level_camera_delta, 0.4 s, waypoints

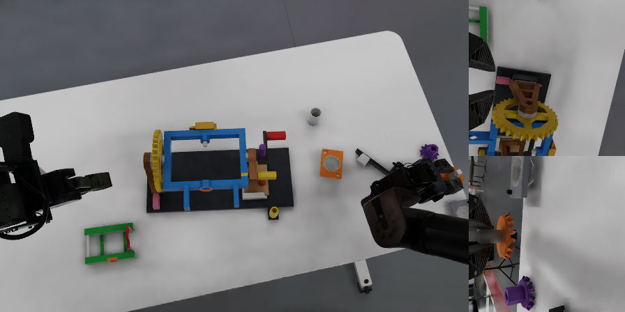R 505 1035 361, 76 57 30, -37 1 93, 17. L -258 875 286, 30 88 37, 91 -38 16, 25. Camera 1099, 0 93 37, 100 0 0

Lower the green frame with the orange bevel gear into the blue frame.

R430487476508498550485 L500500500500500500501
